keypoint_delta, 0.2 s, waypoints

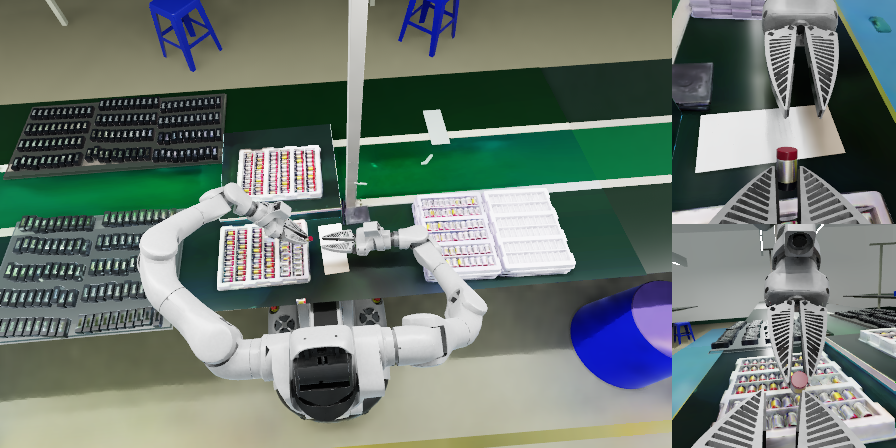R -54 1280 651, -99 14 2, 3 8 100, 28. L -136 1286 670, 66 75 -8, -2 -8 -100, 17. Camera 1393, -1 87 50, 100 1 0

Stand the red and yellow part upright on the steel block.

R503498502499502498500502507 L506506493508494506508493497
